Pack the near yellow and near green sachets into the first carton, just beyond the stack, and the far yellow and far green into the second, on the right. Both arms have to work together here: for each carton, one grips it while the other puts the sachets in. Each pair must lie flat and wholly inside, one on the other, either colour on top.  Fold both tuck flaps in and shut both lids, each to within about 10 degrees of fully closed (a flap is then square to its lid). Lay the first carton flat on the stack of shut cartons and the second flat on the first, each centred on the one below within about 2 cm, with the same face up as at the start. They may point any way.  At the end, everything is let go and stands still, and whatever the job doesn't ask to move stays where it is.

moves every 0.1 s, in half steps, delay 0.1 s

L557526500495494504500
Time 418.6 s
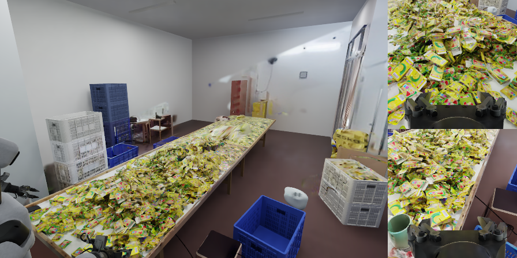C515 R415699438512556582599496488088e340671321 L226703555563559550559505419088e155664432

L615554499491486509500
L659562485488492508500e476480589
L659560485490492507500e468446630
L651570482486492509500
L653572478485492509500
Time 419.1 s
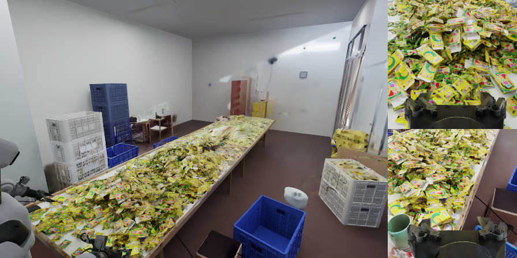C515 R415699438512556582599496488088e340671321 L253716557552567554570503429088e154660453

L658566483487492510493e543430769
L656568484487490510493e599394798
L652574479484490514488e664394787
L641572484485490516491
L627564498491490513489
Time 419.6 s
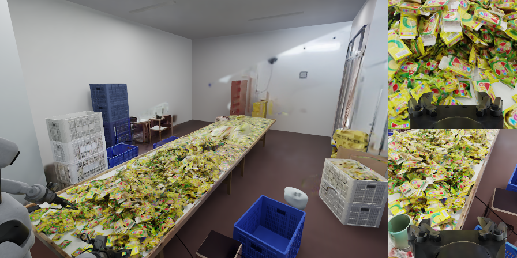C515 R415699438512556582599496488088e340671321 L290733555539577551579500438078e174644515

L620562501492488511493
L602570501489486510500
L591572501487484510500
L550544503493490508500
L520512506
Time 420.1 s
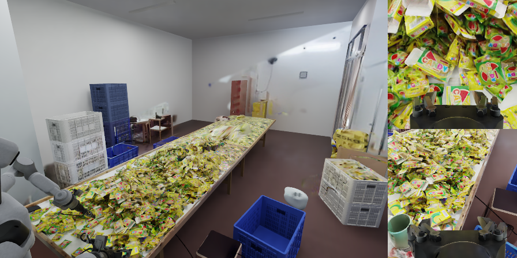C515 R415699438512556582599496488088e340671321 L315749553525585546585503448069e217642542

L500502504
hold
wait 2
L501514502
L503528501
Re500462491 L502538499
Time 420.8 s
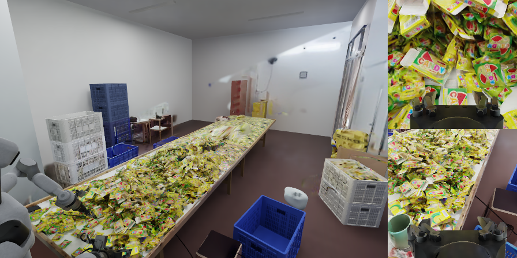C515 R415699438512556582599496488088e340671321 L317751554525585547586503449069e221643543

Re501450488 L501540497
R499504498 L499536498
L499530498
Re503456492 L499528498
Re503444492 L501528497
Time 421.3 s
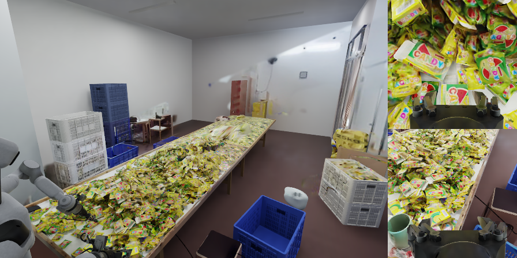C515 R415699438512556582599496488088e340666320 L317759554525585547586503449069e224647543

R501504497 L499522498
L499516498
R451516536494478496500 L500508500500500500460
R401534571488458493500e561440507 L501502497500500500460
R371544587484448494500e585438517 L502498499500500500460e507488501
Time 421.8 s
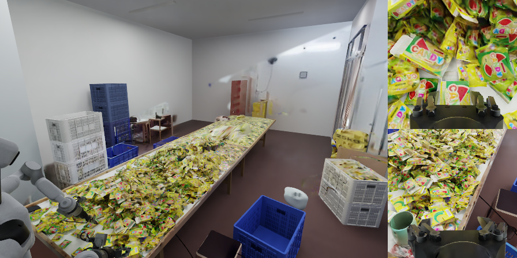C515 R409701443506559581600493498088e345659320 L317763554525585547586503449057e225649543

R373546582482448495500 L501498497500500500460e509486500
R372544585484446494500 L499476498500502500460
R371544583484446494500 L502454499500502500460
R371544583485446496500 L503440501
R373544582485448496500 L503438501
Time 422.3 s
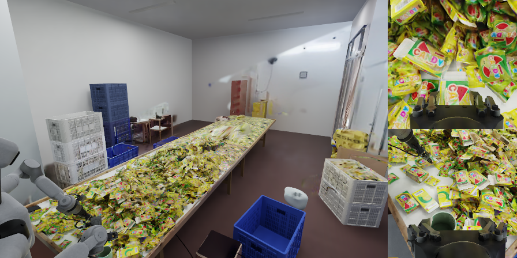C515 R379711464475571566588489546088e374650333 L317758554524585546586503449055e223645543

R373544582485454496500 L505432502501518497490
R370544581486458498500 L510424502502538495490
R369542579488464499495 L508436507503550492490
R374542579491472500495 L504458505502558495490
R372542580492480502491 L501470506502560495490
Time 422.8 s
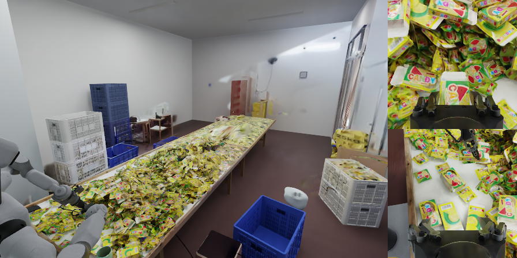C515 R349721487459580544565492576086e405648372 L320742553541584536566501425055e210636539

R374542579493484503493 L503470512504560494490
R372542580495486503489 L498474514502558495490
R373542582495490503492e490494695 L500476513502560495490
R374544579495490503490e470488689 L500476518502558495490
R385546581496488500494 L500476520502558495490
